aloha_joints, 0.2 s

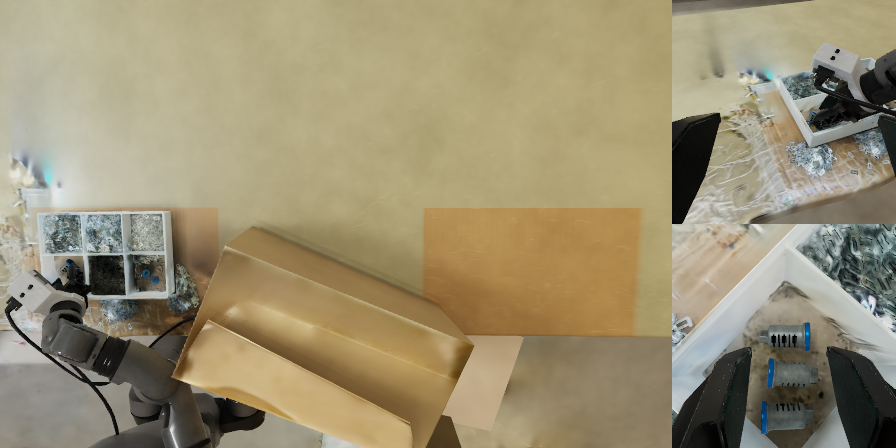R joints -94 7 38 41 81 63 -38, 324 154 33, 44 42 -79, 69 -73 0, 38. L joints 46 64 118 -22 -89 72 -40, 164 278 227, 89 -36 -28, -36 -93 2, 82. Camera 523 -384 950, -11 4 -99, 0 -100 -4
[0.811, 1.120, 2.055, -0.390, -1.550, 1.251, -0.702, 1.00, -1.645, 0.121, 0.660, 0.717, 1.417, 1.092, -0.669, 0.47]

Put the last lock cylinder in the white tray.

[0.811, 1.120, 2.055, -0.390, -1.550, 1.251, -0.702, 1.00, -1.654, 0.109, 0.606, 0.673, 1.477, 1.147, -0.757, 0.48]
